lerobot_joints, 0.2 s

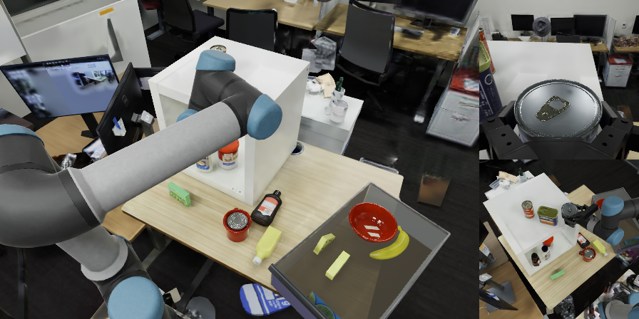R joints -205 -98 95 23 64 -189, 561 4 447, 95 3 -31, 4 -100 0, 83. Camera -135 -339 975, 62 32 -71, 46 -89 0
{"j1.pos": -205.0, "j2.pos": -98.0, "j3.pos": 95.2, "j4.pos": 23.1, "j5.pos": 64.4, "j6.pos": -188.9, "grip.pos": 97}

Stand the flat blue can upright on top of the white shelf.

{"j1.pos": -204.4, "j2.pos": -96.3, "j3.pos": 93.9, "j4.pos": 22.4, "j5.pos": 65.0, "j6.pos": -188.6, "grip.pos": 50}
